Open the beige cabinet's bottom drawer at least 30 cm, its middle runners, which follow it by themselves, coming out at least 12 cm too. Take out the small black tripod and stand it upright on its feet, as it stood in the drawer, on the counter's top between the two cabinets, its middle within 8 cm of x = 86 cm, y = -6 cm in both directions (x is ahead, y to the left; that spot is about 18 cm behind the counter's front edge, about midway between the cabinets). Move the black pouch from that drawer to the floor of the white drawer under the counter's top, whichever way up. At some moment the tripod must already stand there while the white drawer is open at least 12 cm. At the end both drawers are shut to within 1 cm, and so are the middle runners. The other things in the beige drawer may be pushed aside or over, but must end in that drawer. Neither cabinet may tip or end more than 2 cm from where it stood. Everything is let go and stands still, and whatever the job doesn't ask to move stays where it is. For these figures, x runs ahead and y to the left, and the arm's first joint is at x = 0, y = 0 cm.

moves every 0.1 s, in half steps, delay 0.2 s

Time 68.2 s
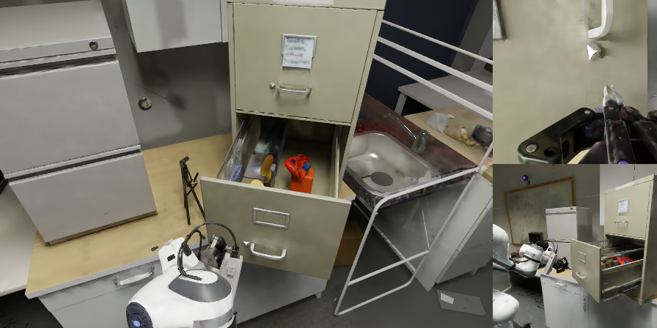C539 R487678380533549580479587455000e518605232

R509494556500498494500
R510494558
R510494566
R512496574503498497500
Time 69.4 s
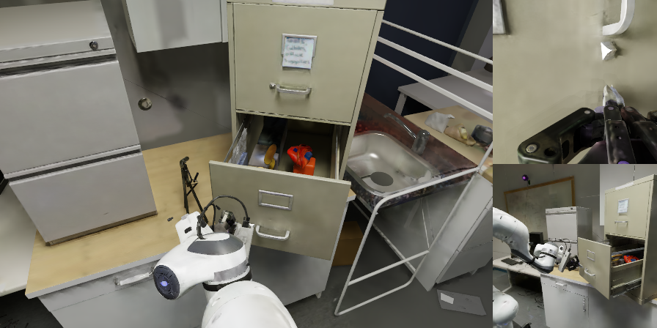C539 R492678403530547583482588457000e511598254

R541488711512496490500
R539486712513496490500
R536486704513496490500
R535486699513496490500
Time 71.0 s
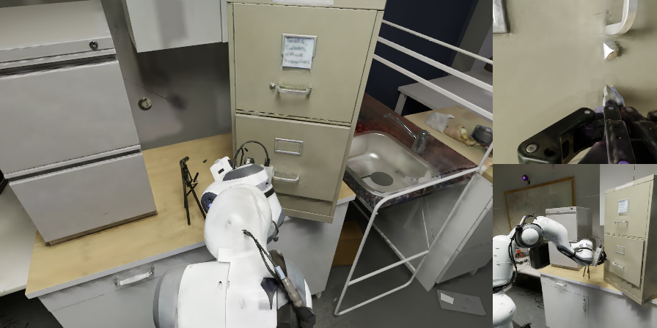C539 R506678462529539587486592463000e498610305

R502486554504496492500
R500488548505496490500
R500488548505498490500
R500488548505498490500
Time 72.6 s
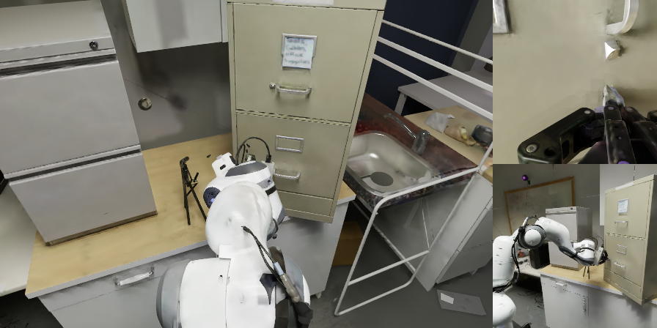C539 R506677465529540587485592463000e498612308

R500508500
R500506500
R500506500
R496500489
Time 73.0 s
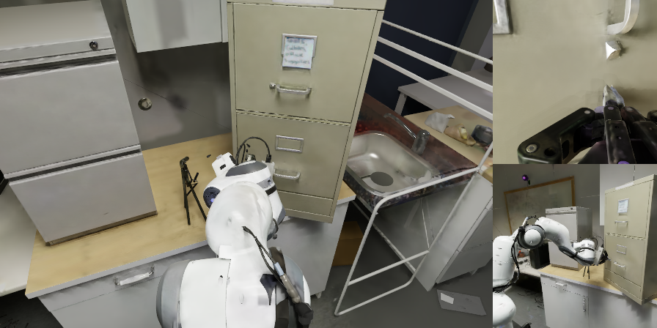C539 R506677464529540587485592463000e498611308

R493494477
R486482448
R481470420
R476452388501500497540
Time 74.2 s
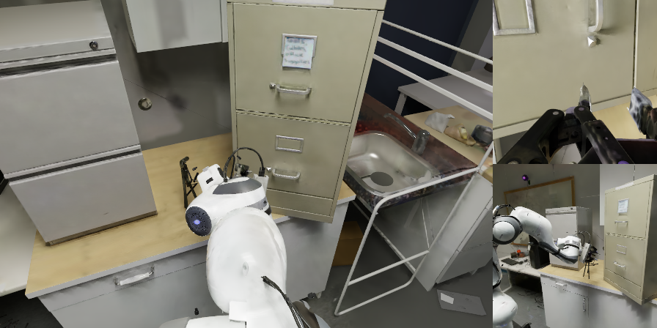C539 R499666436526541587483591463049e503599280

R503494495502504493525
R502492499501504491517
R502490499502502493508
R500490500502502493500
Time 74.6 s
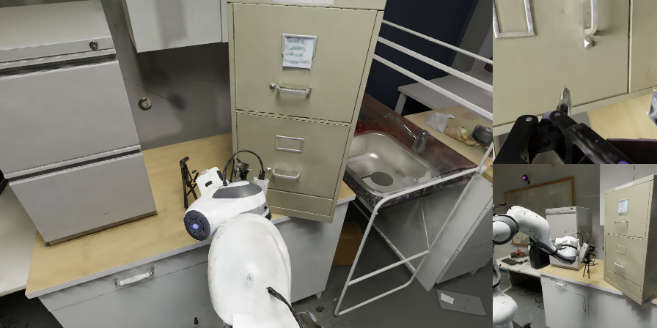C539 R499666433527541587483591462083e504599276

R502492499
R502494499
hold
hold
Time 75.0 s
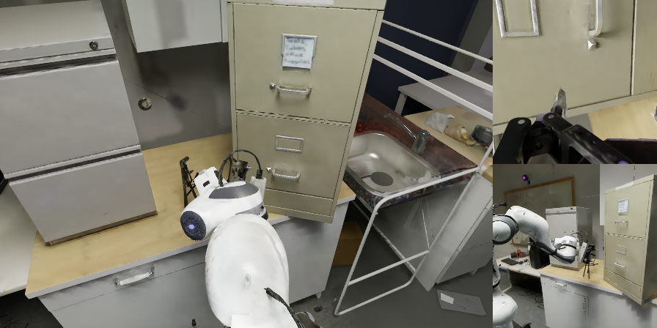C539 R499665433529540587485592463087e504599276

hold
hold
hold
hold
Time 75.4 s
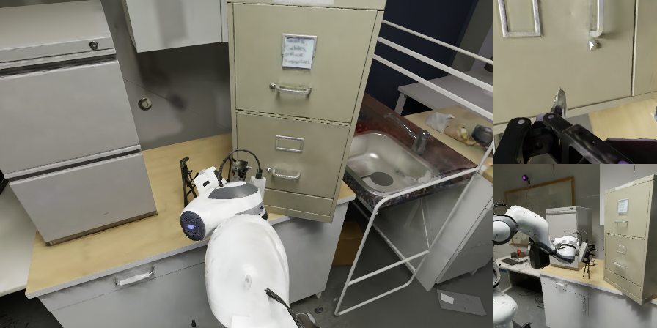C539 R499665433529539587485592463087e504599276

hold
hold
hold
hold
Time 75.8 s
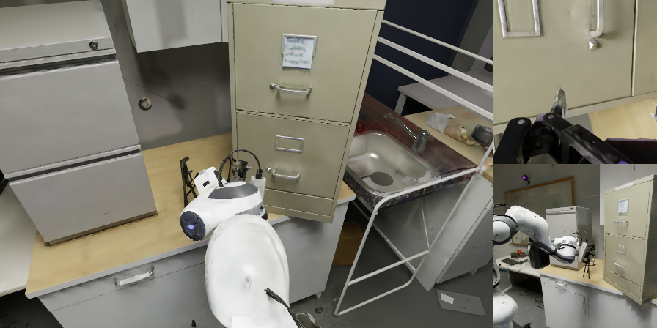C539 R499665433529539587485592463087e504599276

hold
hold
hold
hold
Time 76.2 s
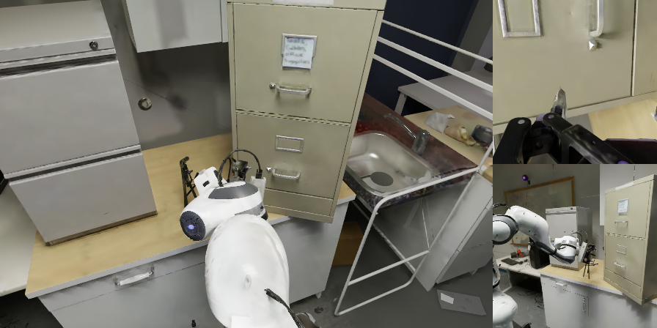C539 R499665433529539587485592463087e504599276

done
